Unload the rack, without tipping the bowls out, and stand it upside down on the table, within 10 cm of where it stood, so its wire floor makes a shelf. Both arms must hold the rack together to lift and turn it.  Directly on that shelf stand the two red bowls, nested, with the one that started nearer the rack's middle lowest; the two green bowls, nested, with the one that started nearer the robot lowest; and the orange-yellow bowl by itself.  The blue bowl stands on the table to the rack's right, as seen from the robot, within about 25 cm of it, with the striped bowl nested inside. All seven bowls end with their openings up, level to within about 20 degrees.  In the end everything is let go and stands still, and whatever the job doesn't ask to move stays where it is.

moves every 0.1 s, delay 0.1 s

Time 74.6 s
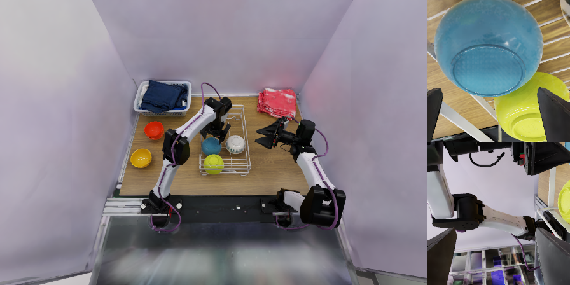C560 R550673359411511543509599493070 L499708373502600507591501459084

L499498500
L499498500
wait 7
L500501501
L499503502
L499507503
L499511503
L499512503
L500513503
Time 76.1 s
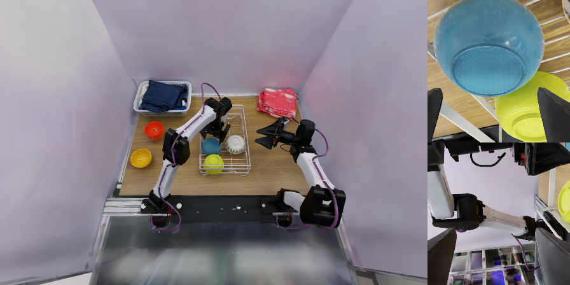C560 R550673359411511543509599493070 L498709372502600506591501459084

L501512503
L501514503
L501511503
L501509504
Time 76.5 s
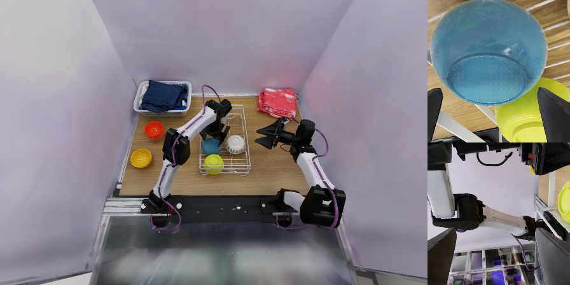C560 R550673359411511543509599493070 L498713372501600505591501459084

L501507504
L501506503
L500504502
L500502503
